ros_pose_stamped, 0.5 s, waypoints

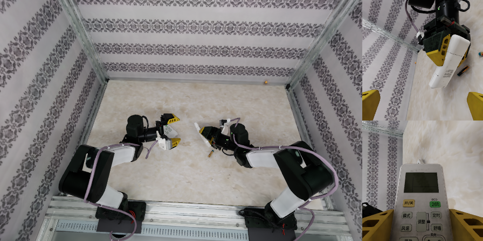R 328 -33 97, 47 81 -36, 1 -41 -91, 53. L 306 86 171, 30 -94 -12, -53 -6 -84, 92. Camera -88 45 872, 53 3 -85, 5 -100 -1
right_pose: {position: {x: 0.3284, y: -0.0327, z: 0.0966}, orientation: {x: -0.814, y: 0.128, z: -0.207, w: 0.528}}
right_gripper: {position: 0.0530}
left_pose: {position: {x: 0.3062, y: 0.0862, z: 0.1707}, orientation: {x: 0.314, y: -0.680, z: 0.658, w: 0.080}}
left_gripper: {position: 0.0918}

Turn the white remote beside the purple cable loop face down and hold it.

right_pose: {position: {x: 0.2808, y: -0.0207, z: 0.1641}, orientation: {x: -0.731, y: 0.040, z: -0.069, w: 0.678}}
right_gripper: {position: 0.0379}
left_pose: {position: {x: 0.2619, y: 0.0556, z: 0.1773}, orientation: {x: 0.083, y: -0.711, z: 0.697, w: 0.033}}
left_gripper: {position: 0.0928}
